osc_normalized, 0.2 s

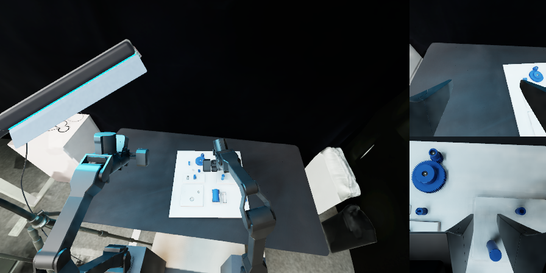R 443 -121 71, 42 5 -91, 12 -99 0, 29. L 352 253 287, 78 1 -63, 2 -100 0, 86. Camera -44 -67 861, 66 4 -75, 7 -100 1

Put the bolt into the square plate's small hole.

[0.020, -0.069, -0.001, 0.000, 0.000, 0.000, 0.31, 0.000, 0.000, 0.000, 0.000, 0.000, 0.000, -1.00]
